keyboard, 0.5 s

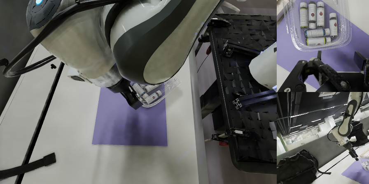R -20 446 220, 28 95 12, 53 -6 -85, 71. Camera 566, 0 89 45, 100 0 0

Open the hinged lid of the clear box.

> a1 f18 s7 i1 q3 l1 x1
